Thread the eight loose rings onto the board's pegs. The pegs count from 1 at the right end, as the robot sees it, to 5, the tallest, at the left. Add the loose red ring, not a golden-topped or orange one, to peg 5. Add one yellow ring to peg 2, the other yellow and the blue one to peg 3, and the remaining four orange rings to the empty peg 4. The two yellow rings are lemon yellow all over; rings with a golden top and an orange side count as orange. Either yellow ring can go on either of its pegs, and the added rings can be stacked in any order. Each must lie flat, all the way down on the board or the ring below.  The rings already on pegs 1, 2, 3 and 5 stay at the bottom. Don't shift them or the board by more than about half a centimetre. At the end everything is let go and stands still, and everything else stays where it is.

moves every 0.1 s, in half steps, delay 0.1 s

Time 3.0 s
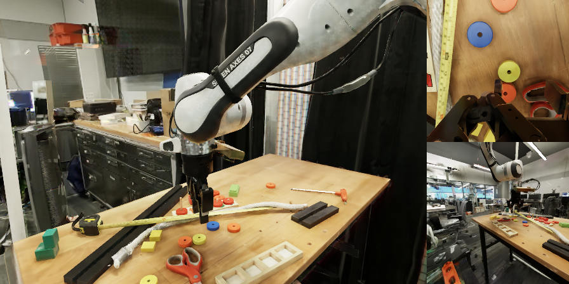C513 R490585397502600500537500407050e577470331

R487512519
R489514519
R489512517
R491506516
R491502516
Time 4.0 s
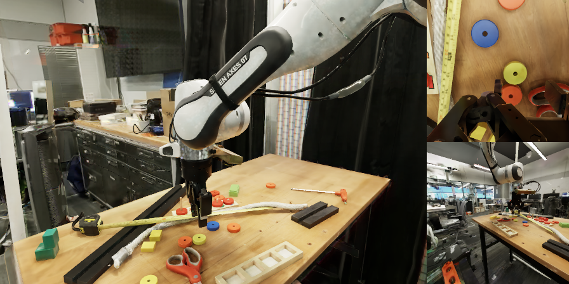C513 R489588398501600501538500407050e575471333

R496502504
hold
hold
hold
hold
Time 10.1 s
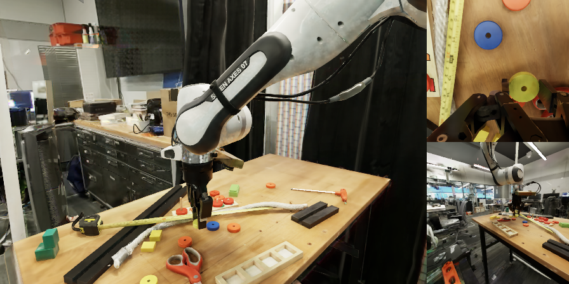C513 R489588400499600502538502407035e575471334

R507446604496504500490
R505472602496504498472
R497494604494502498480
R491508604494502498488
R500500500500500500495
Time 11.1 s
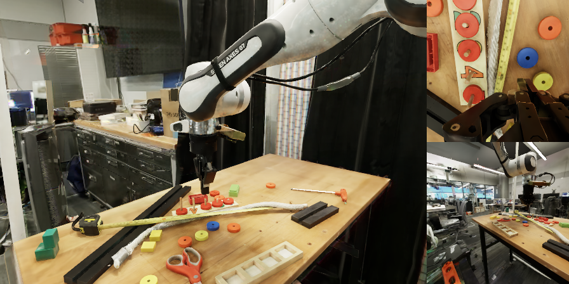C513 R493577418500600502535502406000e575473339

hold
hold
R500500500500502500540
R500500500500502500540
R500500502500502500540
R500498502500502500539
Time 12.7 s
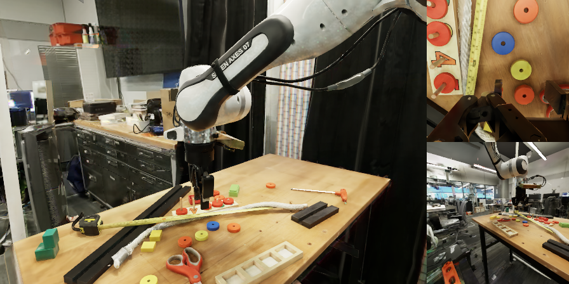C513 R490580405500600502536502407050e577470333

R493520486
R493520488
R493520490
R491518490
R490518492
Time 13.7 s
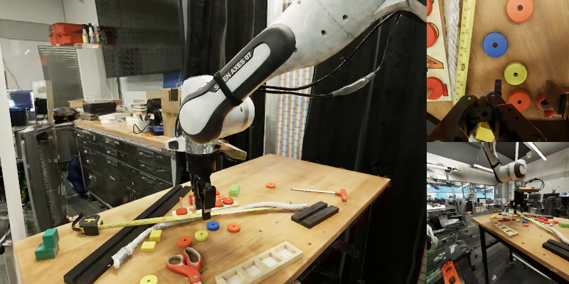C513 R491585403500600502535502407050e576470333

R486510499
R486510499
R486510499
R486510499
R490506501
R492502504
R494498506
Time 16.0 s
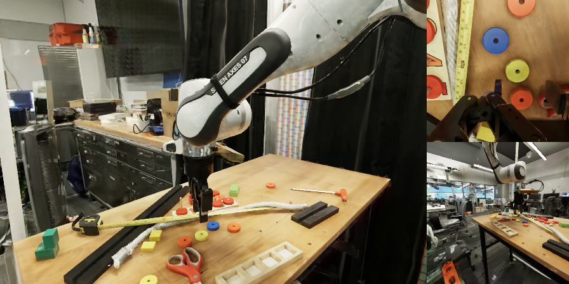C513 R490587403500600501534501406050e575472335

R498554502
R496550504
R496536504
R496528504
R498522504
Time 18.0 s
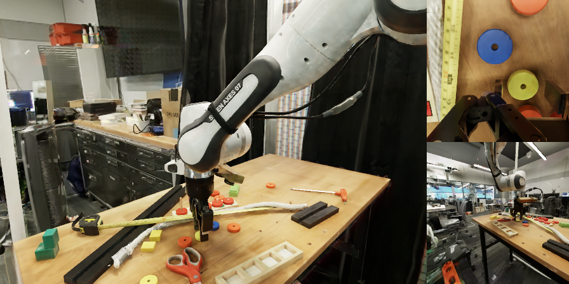C513 R489601402499600501534501406050e571475339

hold
hold
hold
hold
R502498500500500500460
R502498500498500500460
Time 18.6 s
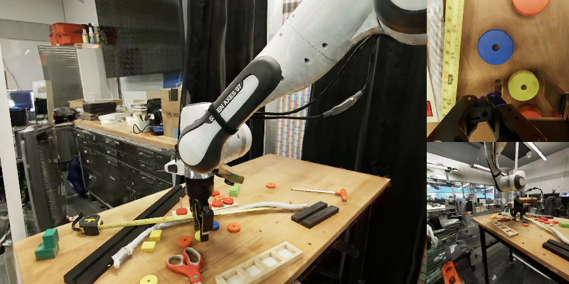C513 R489601403499600501535501406049e571475339

R502498500498500500460
R500498500498500500462
R500500500498500500465
R500500498498500500465
R498500498498500500465
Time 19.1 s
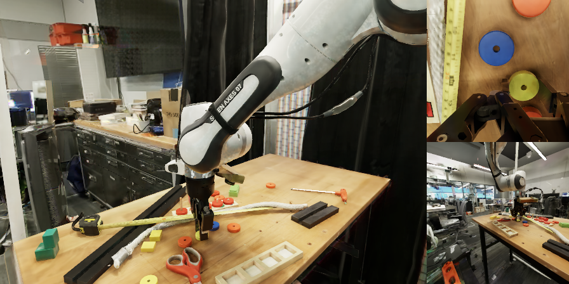C513 R490601403499600501535501406035e571475338

hold
R498484498
R498468498
R498438496
R500412496
R501392516
R502384538
R505408562498502500490
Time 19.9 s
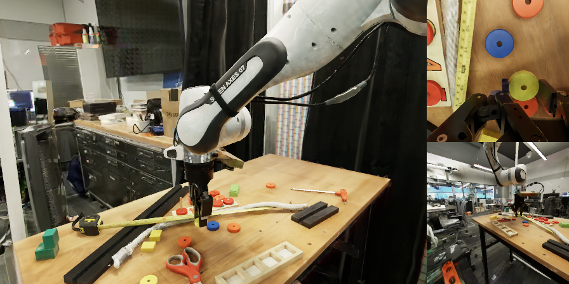C513 R490589405499600502535502406035e574473336

R504438580
R502468582
R497492590498504500490
R493506596
R490512580
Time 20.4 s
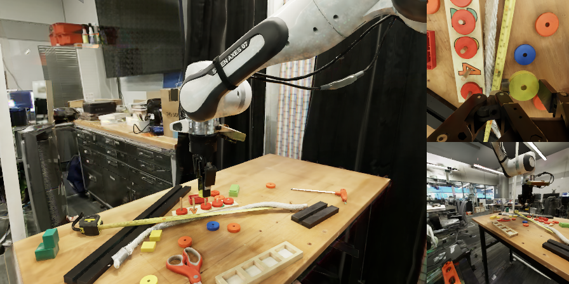C513 R492576418499600503534503406035e576473339

R488518579
R488520575
R487518563
R487522555
R488526547
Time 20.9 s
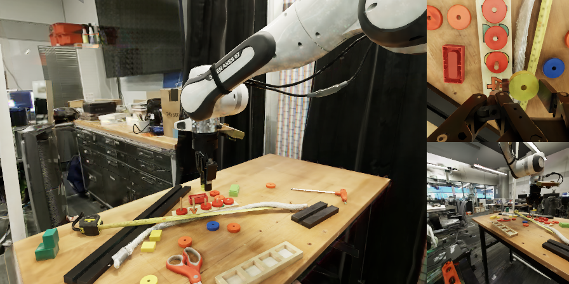C513 R493578432499600503533503406035e573478346

R488526541
R488522531
R489522523
R489522515
R489524511
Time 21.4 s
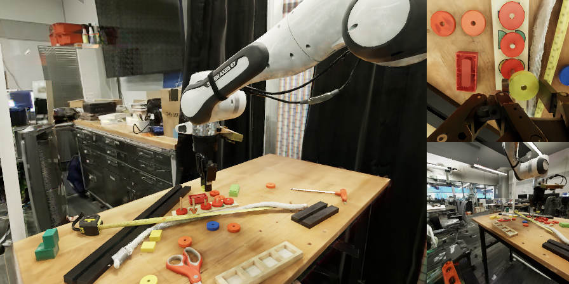C513 R493582437499600503533503406035e571482350

R490524509
R490520509
R490520509
R490522509
R490520509
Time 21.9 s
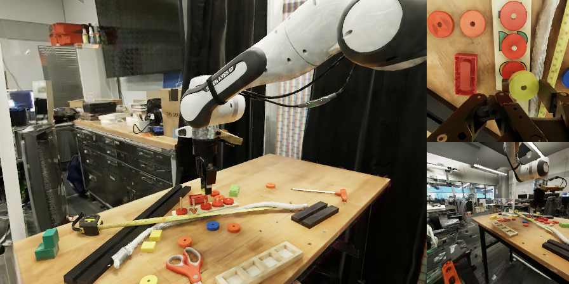C513 R493584438500600502533501406035e570483351

R490516509
R488512509
R487508511
R487508511
R488508509
R490508509
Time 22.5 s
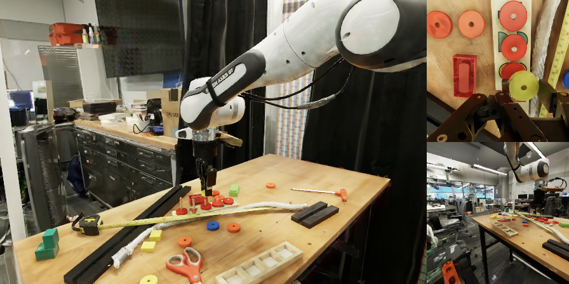C513 R493586438500600501533501406035e569484352

R492506506
R494504504
R494500500
R496498498
hold
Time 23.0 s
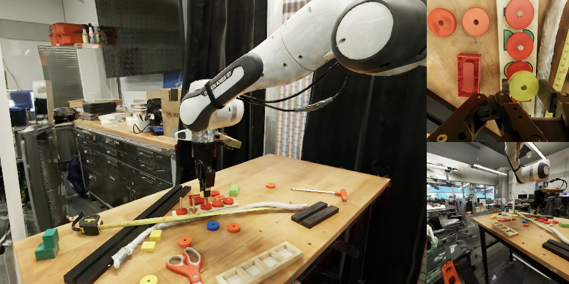C513 R492587439499600501533502406035e568485352

hold
hold
R504500500
hold
hold
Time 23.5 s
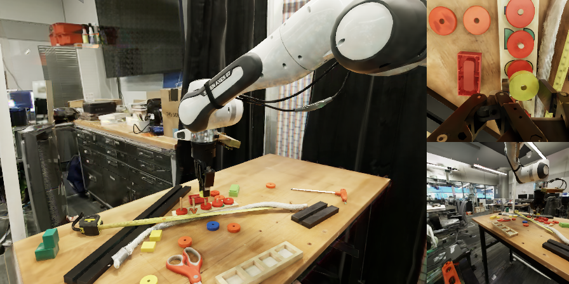C513 R491587439499600502533502406035e568485352

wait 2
R502504496
R502508496
R502512496
R502516496
R502516496
R500512496
R500510498
R500506498
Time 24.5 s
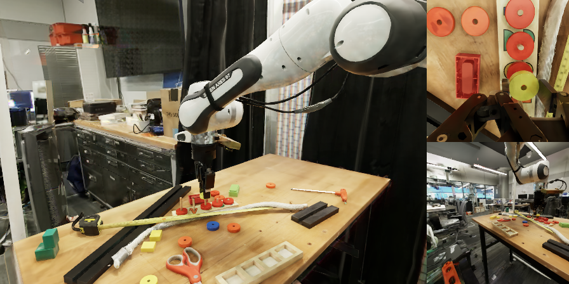C513 R492588439500600501533501406035e568486353

R500506498
R500506498
R500506498
R500506498
R500504498
hold
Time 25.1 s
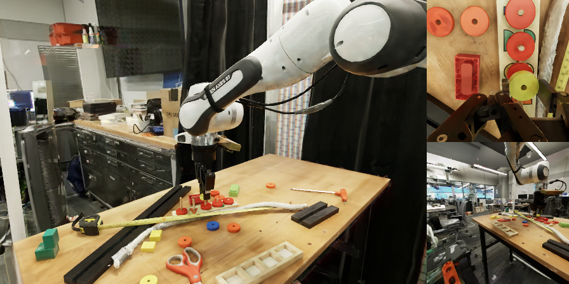C513 R492589439499600501533502406035e568486353

hold
R500500498
R500502498
hold
hold
hold
R500502500
hold
hold
hold
R500502500
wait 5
R500502500
hold
R500504500
hold
hold
hold
hold
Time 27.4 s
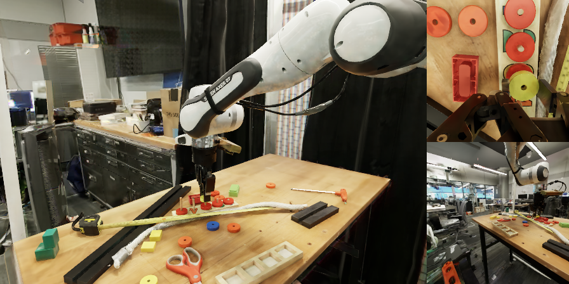C513 R492591439499600501533502406035e568486353

hold
R500496502
R500492502
R500488502
R500484502
R500484502
R500484502
R500486500
R502486500
R502488500
R502490498
R504494496
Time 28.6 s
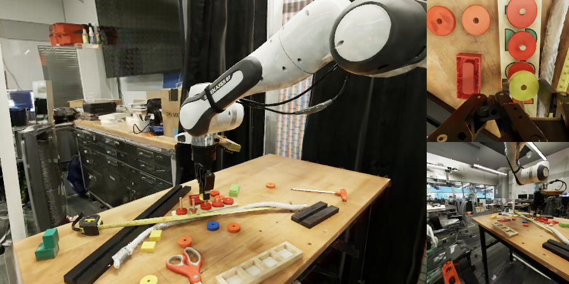C513 R491589439498600502533503406035e568486353

R504498496
R504502496
hold
hold
hold
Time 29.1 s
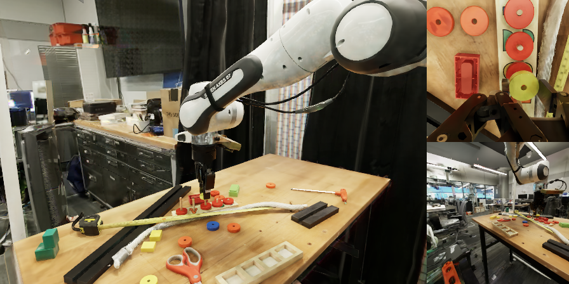C513 R492589439499600501533502406035e568486353

hold
R500504500
R500508500
R500508500
R500508500
R500510500
R500510500
R498510502
R498508502
R498506504
R498504504
R498504504
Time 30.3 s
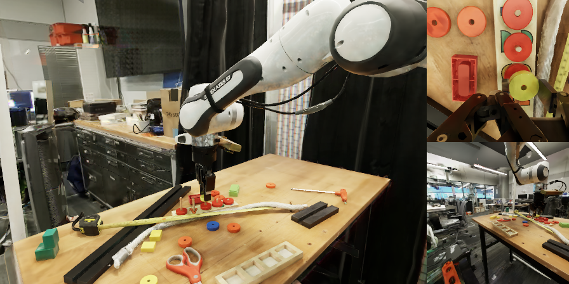C513 R492590438500600501533501406035e568486353

R498504504
R498504504
R498506504
R498506504
R498506504
R500506502
R500506500
hold
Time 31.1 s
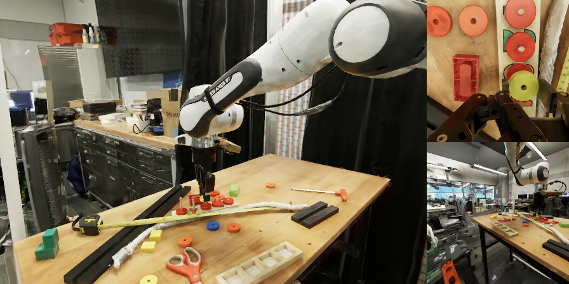C513 R491591439499600501533502406035e568486353

R500496500
R500494500
R500494500
R500494500
R500494498
R500494498
R500494498
R502496500
hold
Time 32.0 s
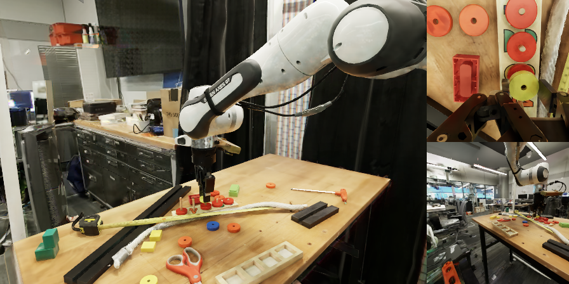C513 R491591439499600502533502406035e568486353

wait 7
R502496498
R502492496
R502488496
R502484496
R502486496
R502490496
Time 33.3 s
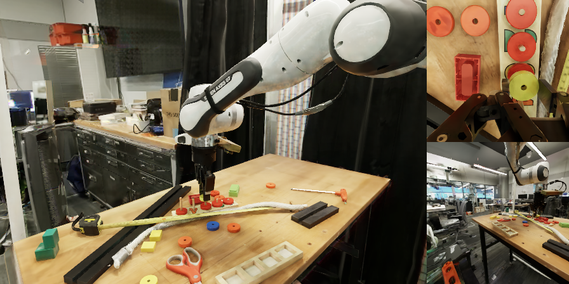C513 R491590439499600502533502406035e568486353

R502494496
R502498496
hold
hold
hold
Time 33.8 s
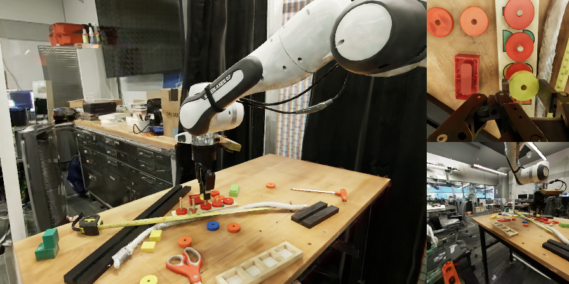C513 R492589439499600502533502406035e568486353

R500502500
R500504500
R500506500
R500506500
R500506500
R500508500
R500508500
R500508500
R498508502
R498506504
R496506504
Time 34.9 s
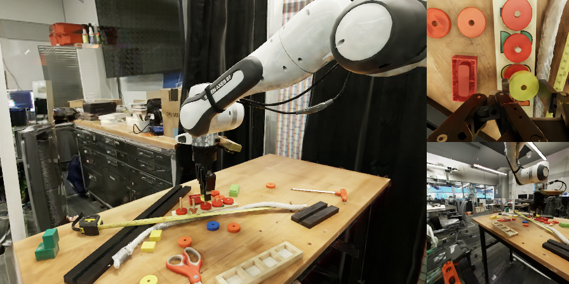C513 R492590438500600501533501406035e568486353

R496506504
R496506504
R496506504
R496506504
R496508504
R498508504
R498508502
R498510502
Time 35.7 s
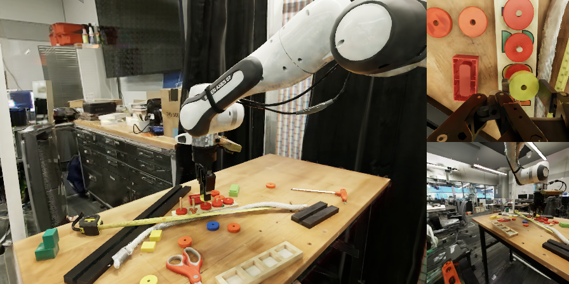C513 R492590439499600502533502406035e568486353

R498510502
R500510500
R500510500
R500510500
R500510500
R500510500
R500510500
R500510500
R500510500
R500504500
R500492500
R500482500
R500480500
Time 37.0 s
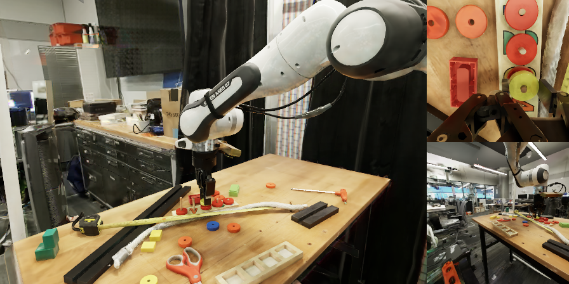C513 R492594439499600501533501406035e567487354

R502482498
R502486496
R504490496
R504496494
R506500494
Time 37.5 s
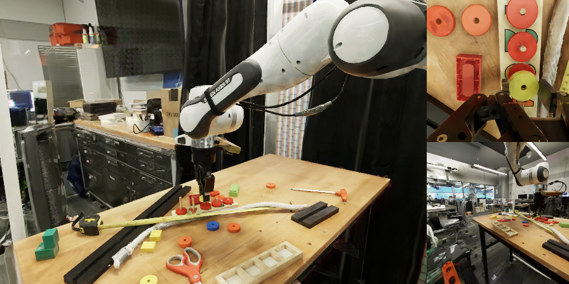C513 R491591439498600502533503406035e568486353

R504502494
R504502496
R502502496
hold
hold
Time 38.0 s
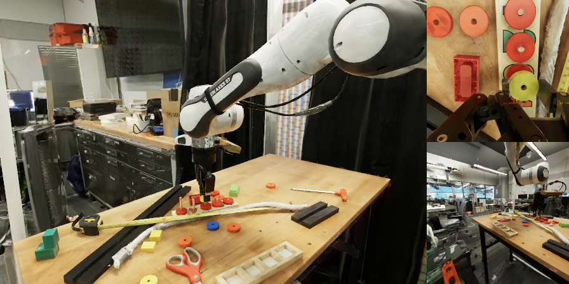C513 R492591439499600502533502406035e568486353

R500498498
R498492498
R498488500
R498484500
R498486502
R498490502
R496494502
R496498504
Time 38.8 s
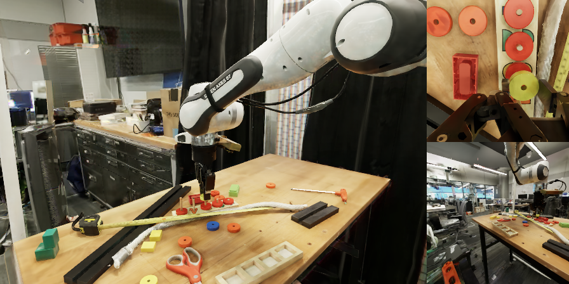C513 R492589438499600501533501406035e568486353

R496498504
R498498504
R498498504
R498498504
R498500504
R498500504
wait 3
R500506500
R500510500
R500510500
R500510500
R500510500
R500510500
R498508500
R498508500
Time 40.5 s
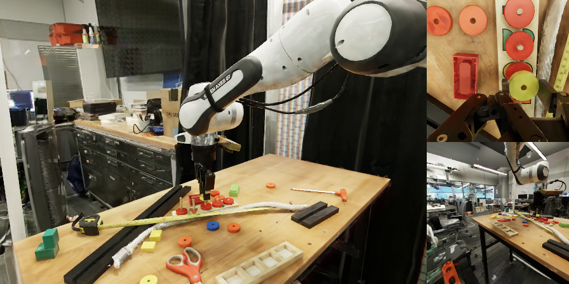C513 R491589438499600501533501406035e568486353

R498504502
R498504502
R498504502
R498504502
R498506502
R498506502
R498506502
R498508502
R498508502
R498508502
R500506500
hold
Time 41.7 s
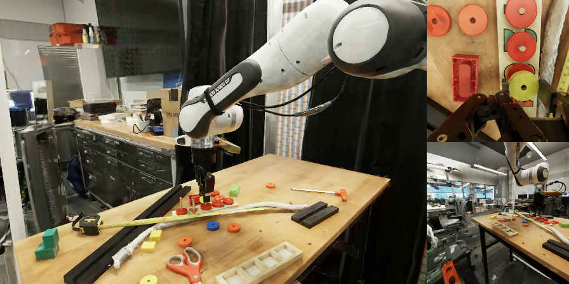C513 R491592439499600501533501406035e568487353

R500492498
R500490498
R500492498
R500492498
R500492498
R502494498
R502496496
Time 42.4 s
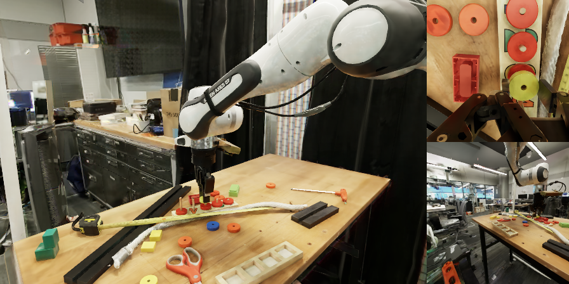C513 R491591439499600502533502406035e567487353

R502498496
R502500496
R504502496
R504502496
R504502496
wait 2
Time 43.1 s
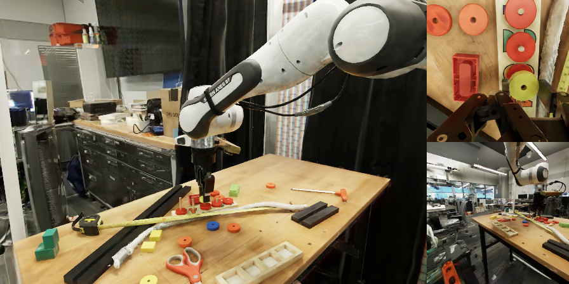C513 R491591439499600502533502406035e568486353

hold
hold
R500502500
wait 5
R500498500
R502494500
R502490500
R504484500
R504486500
R504488500
R504494500
R504496498
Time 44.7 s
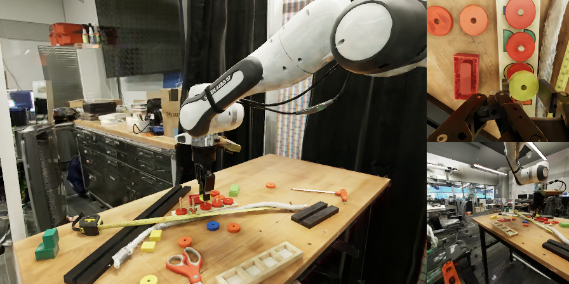C513 R491590438499600502533502406035e568486353

R504498498
R504498498
hold
hold
hold
hold
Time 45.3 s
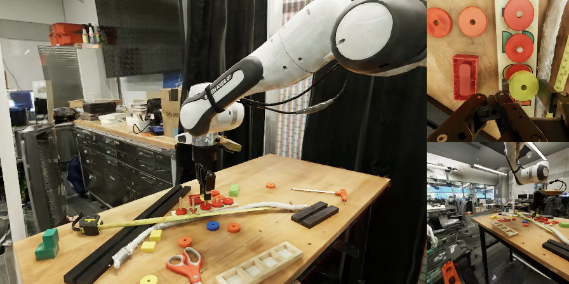C513 R492589438499600501533502406035e568486353

hold
R498504500
R498506498
R498506500
R498506500
R496506502
R496506502
R496506502
R496506502
R496506502
R496506502
R496508502
R496508502
R496508502
R496508502
R496510502
R496510502
R496510502
R496512502
R496512502
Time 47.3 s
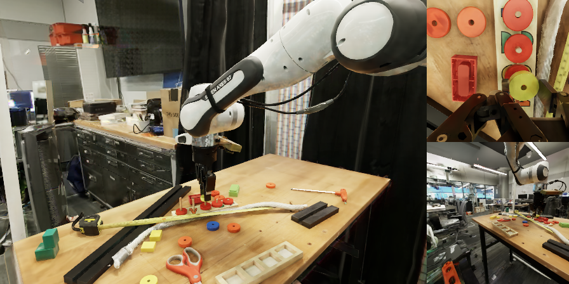C513 R492590438499600501533502406035e568485352

R498512502
R498512502
R498512500
R498512502
R498512500
R498512502
R498512500
R498512500
R498512500
R498512500
R498512500
R498512502
R498512500
R498512500
R498506502
R498498502
R498492504
R498484504
R498484504
R498484504
R498484504
R498484504
R498486506
R500486504
R502490502
R504494500
R504498498
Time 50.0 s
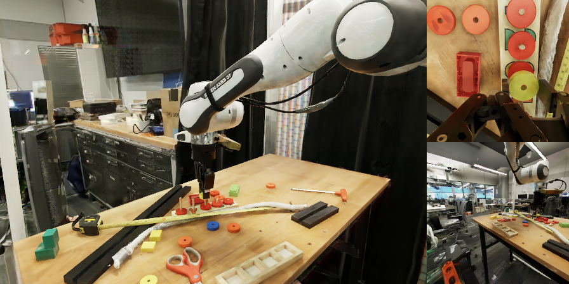C513 R491588439499600502533502406035e568485352

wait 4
R500504500
R500506500
R500508500
R500508500
R500508500
R500508500
R500508500
R500508500
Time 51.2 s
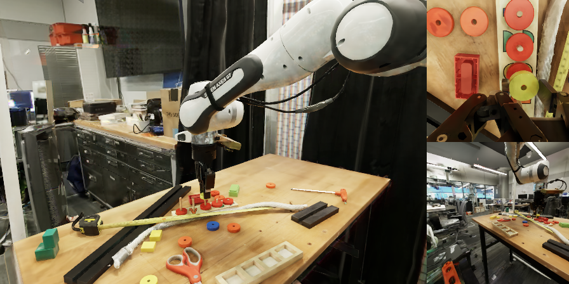C513 R492588439499600501533501406035e568486353

R500506500
R498504502
R498502502
R498502502
hold
R498504502
R500504500
